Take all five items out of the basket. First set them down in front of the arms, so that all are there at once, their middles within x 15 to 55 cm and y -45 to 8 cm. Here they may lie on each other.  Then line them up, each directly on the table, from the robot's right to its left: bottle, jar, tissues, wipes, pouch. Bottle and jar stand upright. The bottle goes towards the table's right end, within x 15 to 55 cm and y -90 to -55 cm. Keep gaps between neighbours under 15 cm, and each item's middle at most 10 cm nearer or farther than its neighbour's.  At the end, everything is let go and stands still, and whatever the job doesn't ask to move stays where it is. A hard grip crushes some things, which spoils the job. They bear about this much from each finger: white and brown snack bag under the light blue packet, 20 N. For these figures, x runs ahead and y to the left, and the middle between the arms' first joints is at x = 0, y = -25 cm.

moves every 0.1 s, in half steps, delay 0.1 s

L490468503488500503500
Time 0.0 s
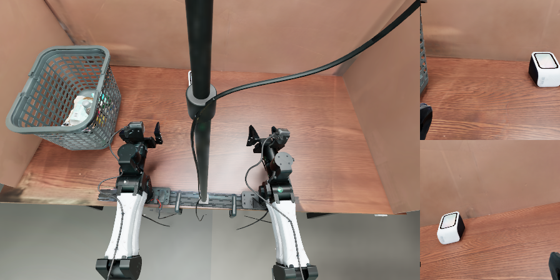C564 R553671349488500599595529512100 L436674354498508600600498502099

L478434503476498504500
L468384508468500506500
L467354512471506510500
L459354521469510510500
L454362525469514510500
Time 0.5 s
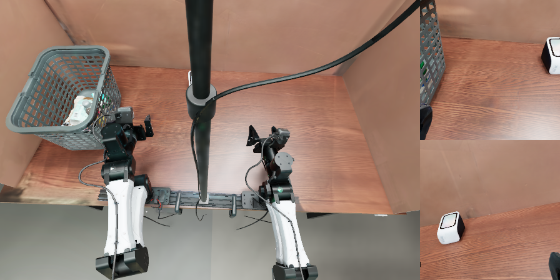C564 R553671349488500599595529512100 L428661354492534594600500508099

L450390529475518510494
L446414530481520509494
L446436528483522509500
L467450522493520509500
L461458523495520508494
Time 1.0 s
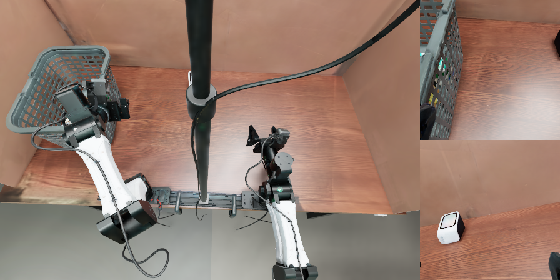C564 R553671349488500599595529512100 L414646359494557582600501506094

L449468519490516505494
L429458523490514507500
L451468519497514508500
L447476519495514508495
L441472518492514507495
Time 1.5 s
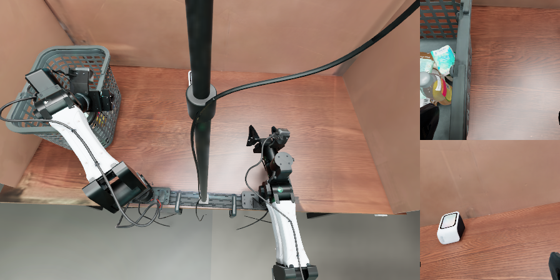C564 R553671349488500599595529512100 L403644363499567574600500501087

L419472525490514507500
L441482520494512506500
L441484520496512506500
L437482518492512507500
L417486523490512505500
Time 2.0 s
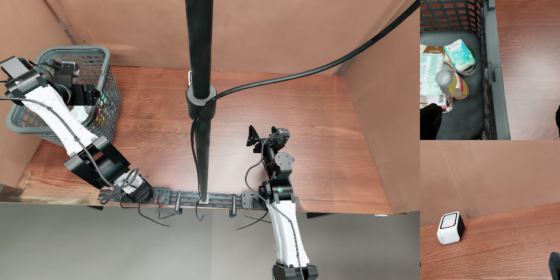C564 R553671349488500599595529512100 L390643365502575567600500497084

L437494518494510504500
L437504518492512507500
L441508518488512507500
L431516523486510507500
L439522518486508507500
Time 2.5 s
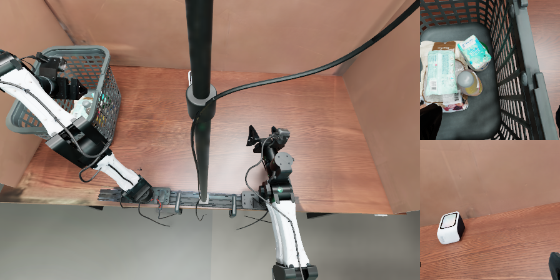C564 R553671349488500599595529512100 L378644370508581558600497491084

L455524513489506509500
L469522510491506509500
L478522507490506507500
L483522509490506505500
L485520509492506505500
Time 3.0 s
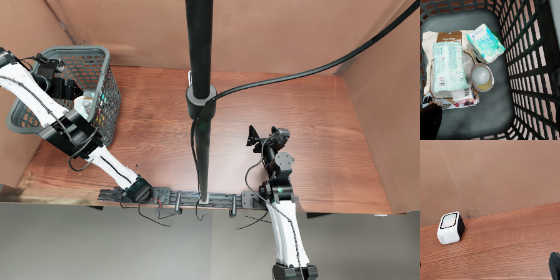C564 R553671349488500599595529512100 L371650372508586551599497488084

L487516511494504504500
L491514511494506504500
L493514512494506504500
L493516512494506502500
L495510510496504502500
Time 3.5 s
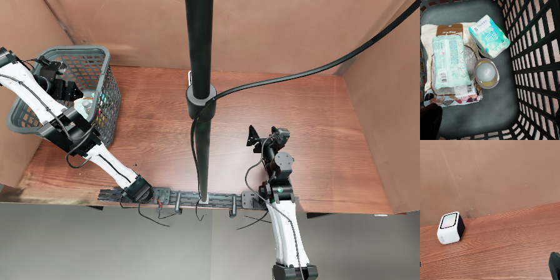C564 R553671349488500599595529512100 L369654372508588546599498487084

L497504508
L499500508
L499498508
L499498508
L499498508
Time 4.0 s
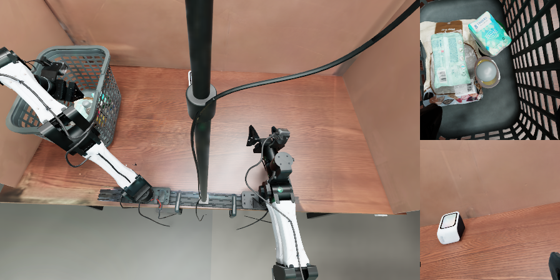C564 R553671349488500599595529512100 L369655373508589545599498487084

L499500508
L498502504
hold
hold
hold
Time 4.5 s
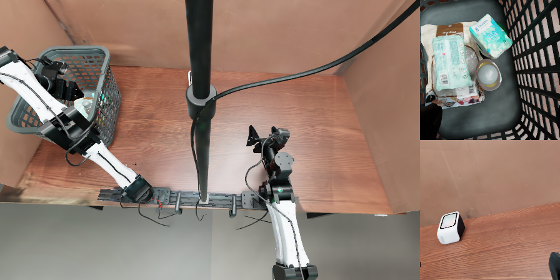C564 R553671349488500599595529512100 L369655373508589545599499486084

hold
L497526514504500498493
L494550528508500495493
L498576532508498493486
L510572529509498489489
L517554521511496489495
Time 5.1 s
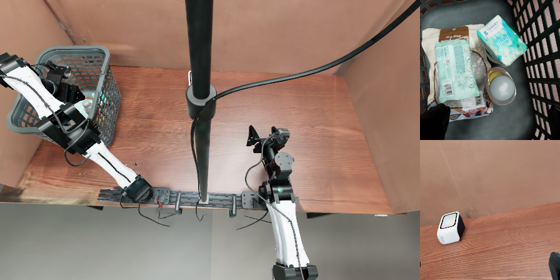C564 R553671349488500599595529512100 L365668379508588546599499485067

L521534513512496493500
L522522507510496493500
L522514505508498495500
L520508503508498495500
L518500501506498498500
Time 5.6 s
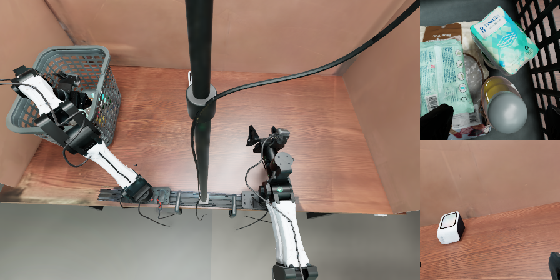C564 R553671349488500599595529512100 L366678381509587548599498485067

L516494501506496498500
L514492503508496497500
L514496501508496497500
L514496499506498498500
L516496501506498498500
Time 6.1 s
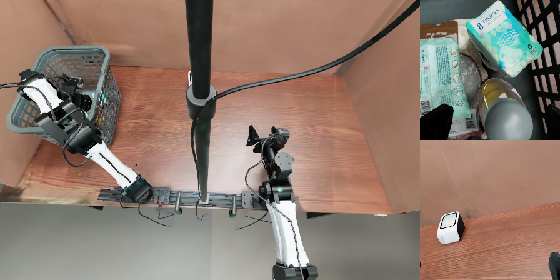C564 R553671349488500599595529512100 L366682382510587548599497485067

L514492501508498499500
L514490499506498498500
L514484499506498498500
L512480499506498500500
L512480499506496500500
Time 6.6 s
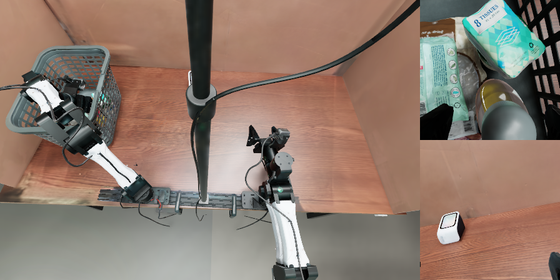C564 R553671349488500599595529512100 L366684382510587548599497485067

L512480499506496500500
L512480499506496498500
L508480499506498500500
L506488500
L504496500
hold
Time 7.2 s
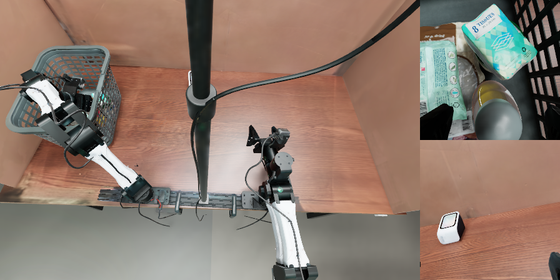C564 R553671349488500599595529512100 L368681382509586550599498486067

hold
L500502500500500500494
L500502500500500500494
L500500500500500500488
L498500500500500500488
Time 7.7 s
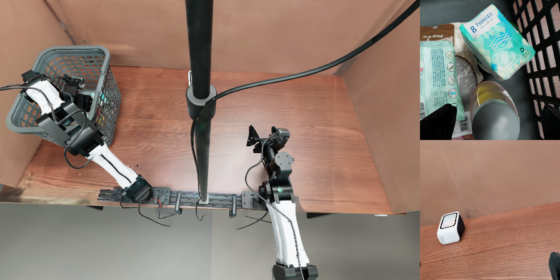C564 R553671349488500599595529512100 L368682382510586551599497486060

L498500500500500500488
L498500500500500500488
L498500500500500500488
L498500500500500500488
L498500500500500500488
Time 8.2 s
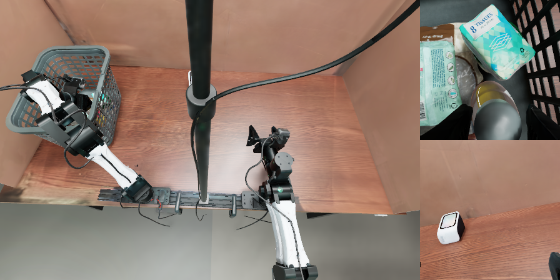C564 R553671349488500599595529512100 L368682382510586551599497486037

L498500500500500500488
L498500500500500500488
L500500500500500500488
L498500500500500500494
L498500500500500500494
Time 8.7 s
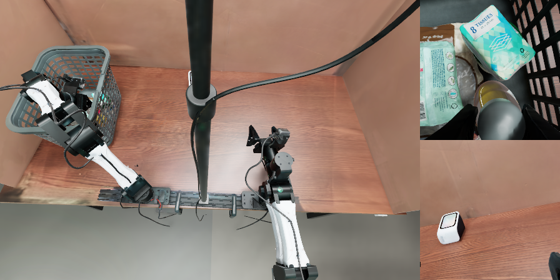C564 R553671349488500599595529512100 L368682382510586551599497486032

L500500500500500500494
L500500500500500500504
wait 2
L501462492
L503424484502502504500
L505378480509504513500
L507348478518506527500
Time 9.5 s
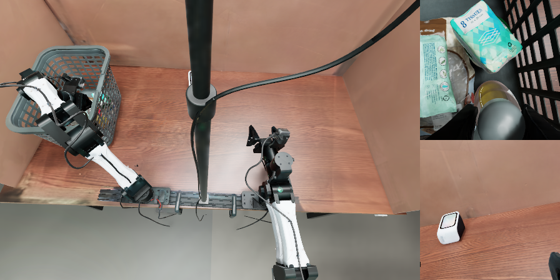C564 R553671349488500599595529512100 L370678380513587548599493486032

L514330469520508533500
L518324465522510537500
L520332467523510539500
L524344468523510539500
L534350470522510537500
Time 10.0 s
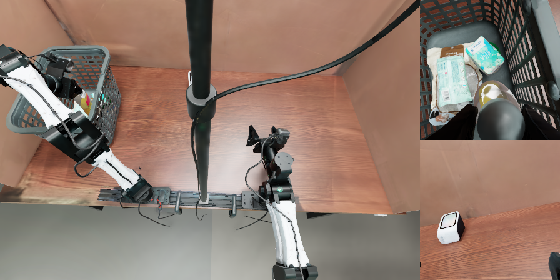C564 R553671349488500599595529512100 L376644374501581558597512481032

L544350471523510539500
L562358472522514537500
L580366473522516537500
L587398478518518529500
L583426481514516523500
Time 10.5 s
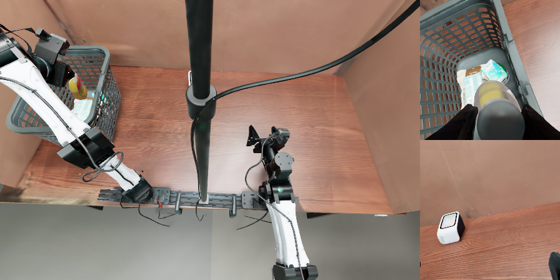C564 R553671349488500599595529512100 L388620369493572569592531477032

L577450483507516518500
L553468488505510514500
L555480488503510510500
L565492488499510508500
L579502487496514504500
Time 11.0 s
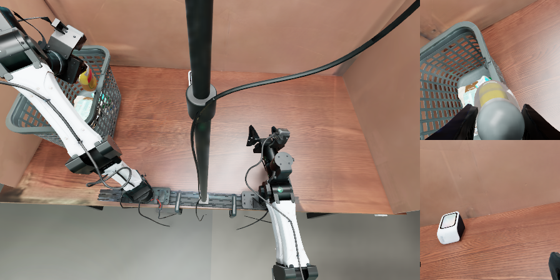C564 R553671349488500599595529512100 L404612367496568573586539468032

L559508488496508502500
L553520488492506499500
L557528490490508499500
L568534492488512497500
L550524493492506499500
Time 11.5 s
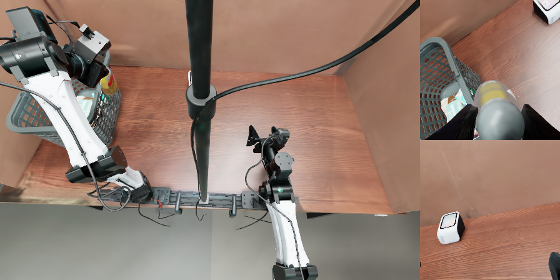C564 R553671349488500599595529512100 L420615364507572570582536455032

L548526493492506501500
L552532493492508501500
L564540492490510499500
L546532493492506499500
L546534493492506499500
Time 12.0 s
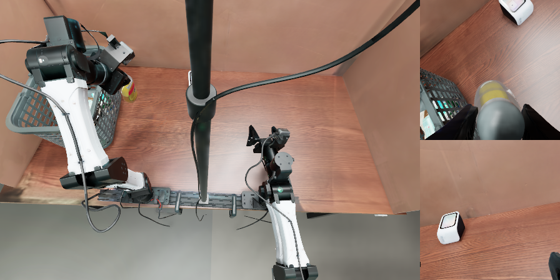C564 R553671349488500599595529512100 L435622362517576563577530443032

L550538497492508499500
L562546494490510499500
L546536495492506501500
L544538495492506501500
L548540495492508501500
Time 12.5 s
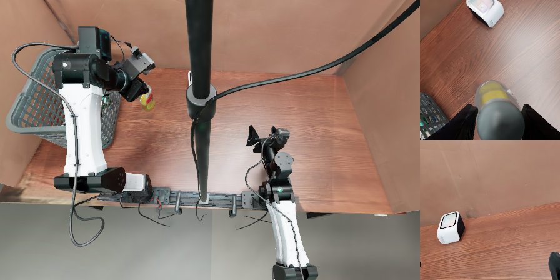C564 R553671349488500599595529512100 L448630360526580555570523433032

L560548492490510499500
L546538495492506501500
L544538495494506500500
L550542497494508500500
L560550492492510501500
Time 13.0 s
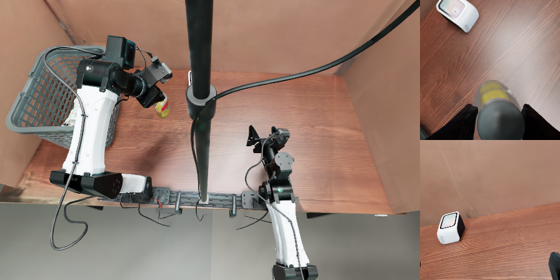C564 R553671349488500599595529512100 L460638358533582547563518425031

L546540495494506500500
L544540495494506500500
L550544495494508500500
L560552492492512501500
L546544495494508502500
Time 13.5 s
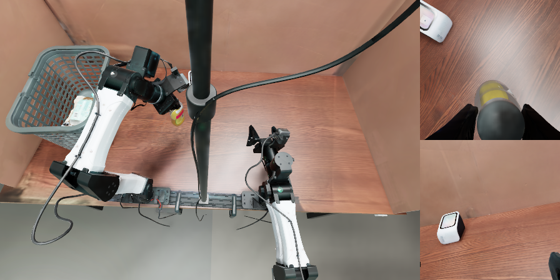C564 R553671349488500599595529512100 L474647355540584538554512417031

L548546497492506503500
L554554498492508503500
L564564496490512503500
L546556497490508503500
L548554497490508503500
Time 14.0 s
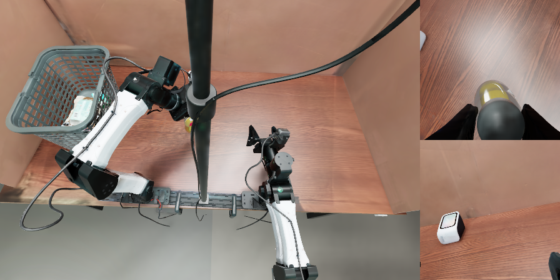C564 R553671349488500599595529512100 L485655353544584531546508412031

L556556496492510501500
L568564492490514501500
L551558491490512503500
L551558489490512501500
L555558490492514499500
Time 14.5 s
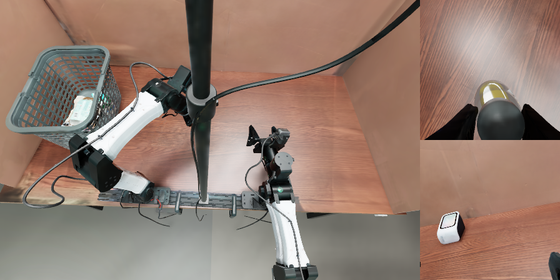C564 R553671349488500599595529512100 L496664352547585523538505407031

L565568486488516499500
L551560485488514501500
L541562485490512501500
L533558490492510501500
L529560490492508501500
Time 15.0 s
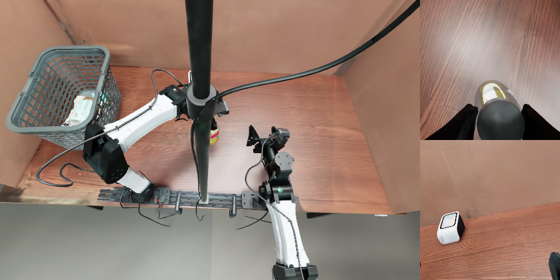C564 R553671349488500599595529512100 L506674351550585516529501404031

L523558488492508503500
L517544491494506502500
L512538493
L506536496
L504538494
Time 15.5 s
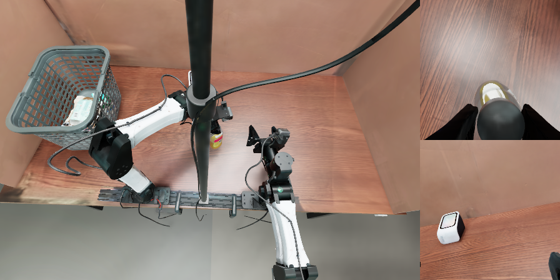C564 R553671349488500599595529512100 L510681350551585512526499403031

L504538494
L504536494
L504534494
L502534494
L502528494
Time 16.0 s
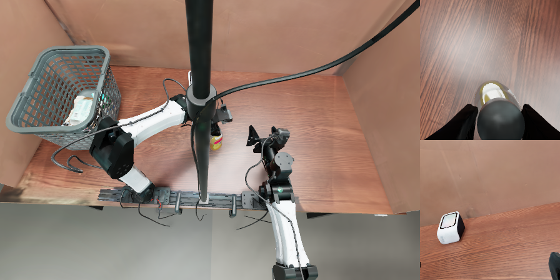C564 R553671349488500599595529512100 L510685350551585512525498403031

L502522494
L504518496
L504518496
L504518496
L502514496
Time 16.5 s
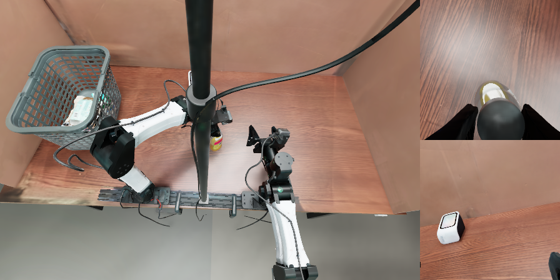C564 R553671349488500599595529512100 L510687349550586511525498403031

L502508498
hold
hold
hold
hold
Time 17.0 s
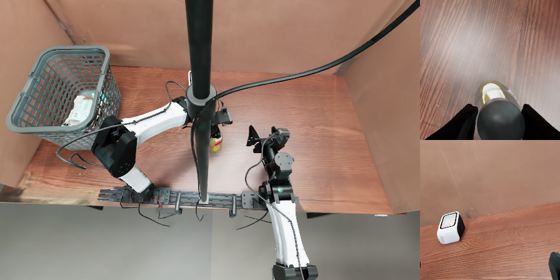C564 R553671349488500599595529512100 L510688349550586511525497403031

L500500500500500500536
L500500500500500500536
L498500498500500500519
hold
hold
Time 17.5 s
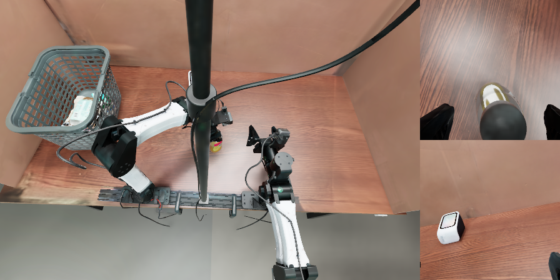C564 R553671349488500599595529512100 L511688349550586510525497403066

hold
L488466501
L480432501500496500500
L463414514502486496500
L454402533509478487500
L434414540507468488500
L452438531503474490500
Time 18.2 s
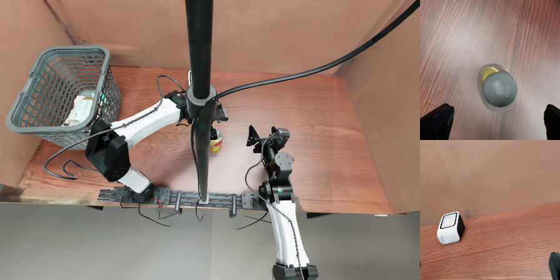C564 R553671349488500599595529512100 L504680348548587510530495405066

L450444529503476492500
L440444528501474492500
L426436535501468492500
L446440530505476490500
L446442530505476490500
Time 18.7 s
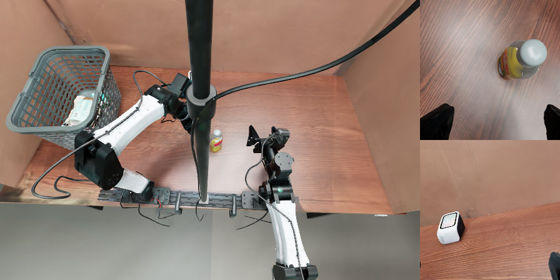C564 R553671349488500599595529512100 L491674353547586517546492411066

L436446526503476492500
L422442531503472492500
L444446526505480492500
L444446526505480492500
L435446524506480494500
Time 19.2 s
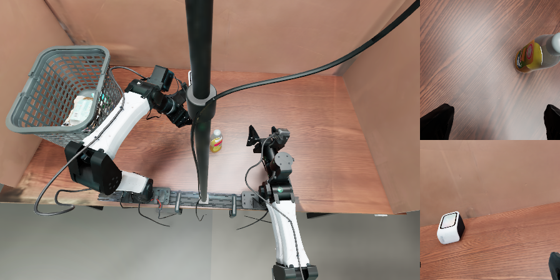C564 R553671349488500599595529512100 L478668357547585523560489421066

L422442529508476493500
L443448522510482495500
L441450522510484495500
L433450520506480496500
L418446527508476495500
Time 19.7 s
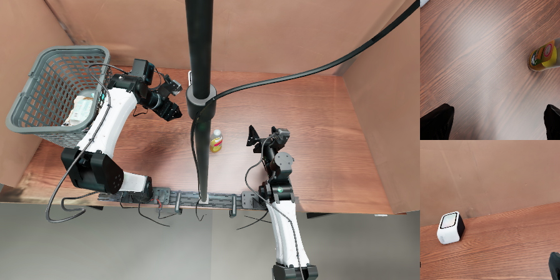C564 R553671349488500599595529512100 L464662362544585530573486433066

L441454522508484495500
L441460522506484496505
L433462522504482496505
L418460527502478496500
L439466520504484498500
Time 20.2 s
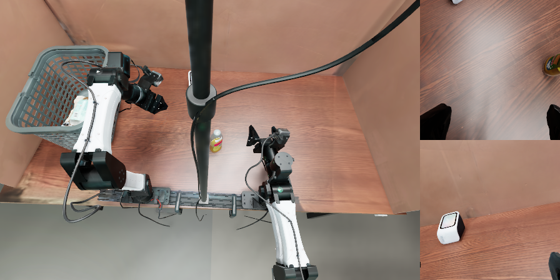C564 R553671349488500599595529512100 L449656366541583537582483446070

L439466522504484498500
L431464521504482496500
L415462526504476496500
L437470520504484498500
L439470518504484498505
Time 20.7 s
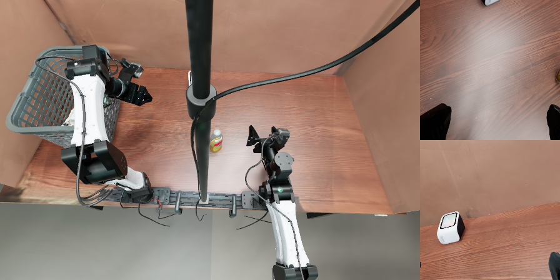C564 R553671349488500599595529512100 L437652370538583542588481457070

L429468519502482496505
L413466522502476496500
L435472518502484498500
L435476516502484498500
L427474519502480498500
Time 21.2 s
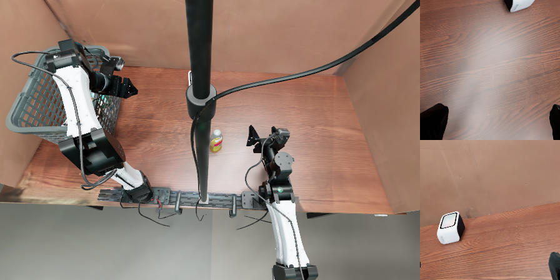C564 R553671349488500599595529512099 L424648374534583545593479470075

L411474522502476496500
L433480514502482498500
L433484514502480496505
L427482515500478496505
L411482520500472494500
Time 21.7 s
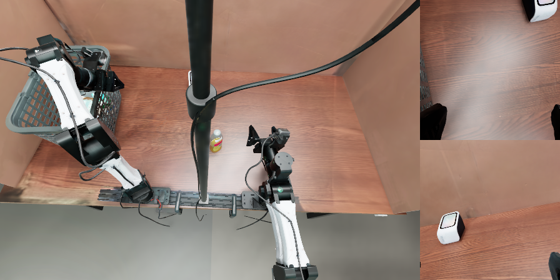C564 R553671349488500599595529512099 L410646377529582549596477482078

L431490515498478494500
L431496515498476494500
L425496515498474494500
L409498518497470492500
L429502511497474492500
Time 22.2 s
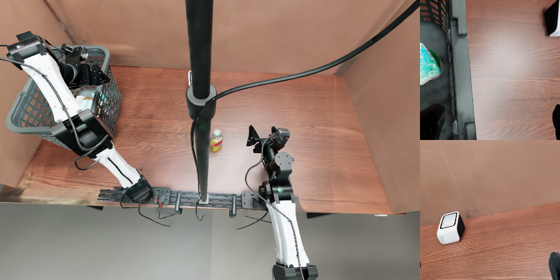C564 R553671349488500599595529512099 L395645382524582552597474496079

L431512513495474492500
L429516517496474494500
L413522520493468492500
L431522511492474495500
L437534512490474495500
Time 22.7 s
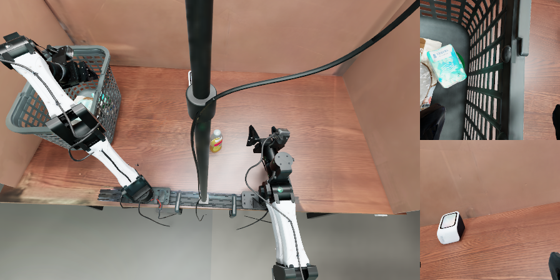C564 R553671349488500599595529512099 L380650387520582553594469512079

L439540516488472497500
L429552523486468495500
L437544516488472497500
L447552515486474499500
L451556517486474501500
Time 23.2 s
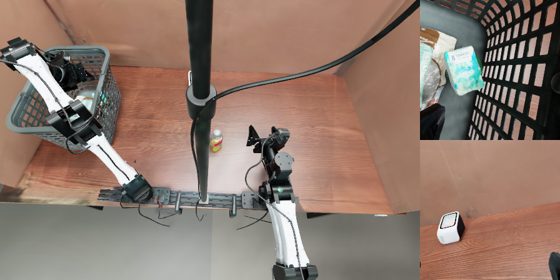C564 R553671349488500599595529512099 L373659392519585549591466525079

L455564521484474501500
L465562514484476497500
L475564512482480497500
L485558511484482497500
L491558511484486497500
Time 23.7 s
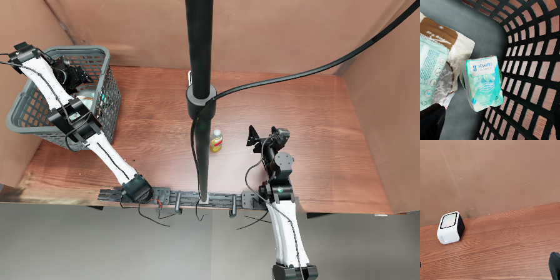C564 R553671349488500599595529512099 L367668396513588546587467538079

L490554507486486497500
L488548505486488499500
L490542501488490499500
L490538503488490501500
L490534503490492501500
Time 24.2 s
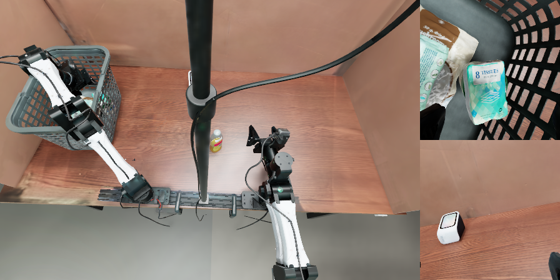C564 R553671349488500599595529512099 L367675399512590542584468544079

L490536501490492501500
L490538501490492501500
L492532499490492501500
L492526497490494501500
L492522497492496501500
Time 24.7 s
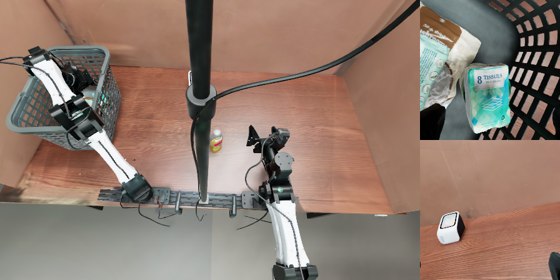C564 R553671349488500599595529512099 L367678400512590541583468546079

L490520497492496501500
L490516497494496500500
L490512497494496502500
L492504497
L494498498
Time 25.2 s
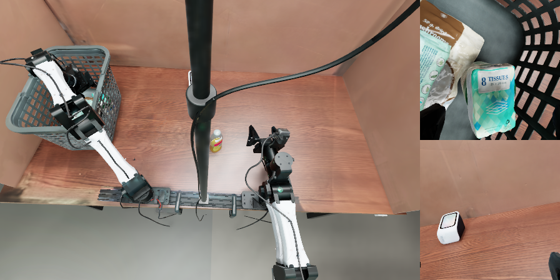C564 R553671349488500599595529512099 L366681400512591539582469548079

L496496498
hold
hold
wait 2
L501516508498496498500
L503534516494492496500
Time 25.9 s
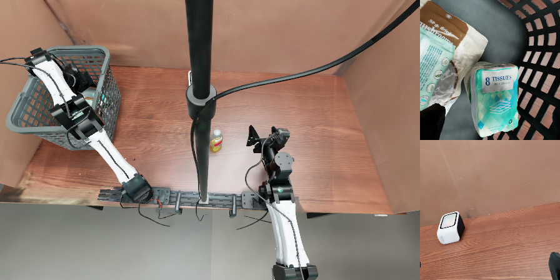C564 R553671349488500599595529512099 L366681399510592538582470549079

L505544518492492495500
L507546518492494497500
L503526514
L503518510
L503522508498498498500
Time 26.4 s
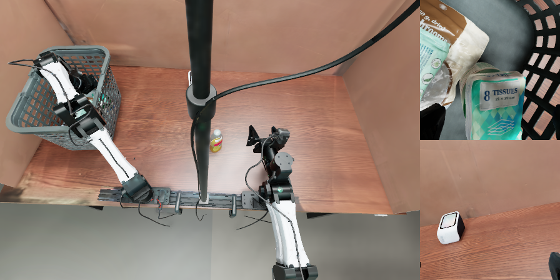C564 R553671349488500599595529512099 L367687402512593534579471553079

L508528503
L508524501
L508524501
L508528501
L510532499494500496500
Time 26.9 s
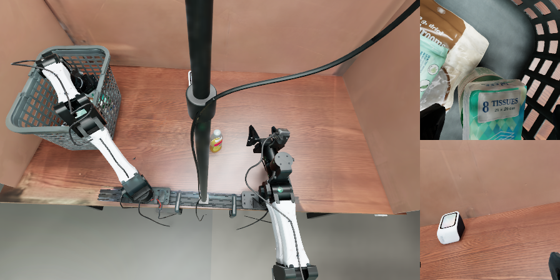C564 R553671349488500599595529512099 L367690403512593534579471554079

L510528499494500496500
L508524501
L506520500
L504514498
L504512498
